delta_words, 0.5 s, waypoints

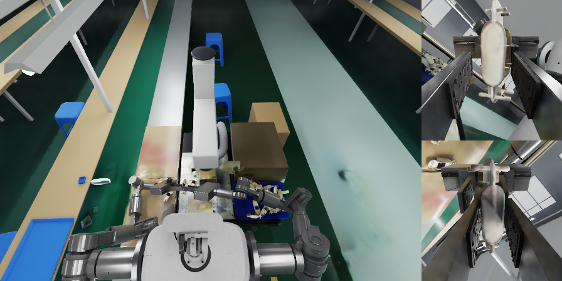R -134 1073 517, -91 30 28, -41 -64 -65, 19. L -160 1093 529, 90 -37 -21, -42 -63 -65, 35. Camera 1262, 0 78 63, 100 0 0

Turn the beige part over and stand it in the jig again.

R left 2 up 3 near 4 tipaway 0 close 2 L tipaway 0 close 13
